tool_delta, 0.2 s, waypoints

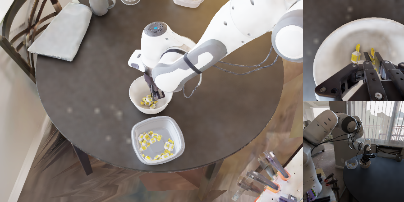R 12 1029 668, 1 100 -4, 38 -4 -93, 13. Camera 1082, 0 85 53, 100 0 0

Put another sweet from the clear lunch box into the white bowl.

R496488501504502497487
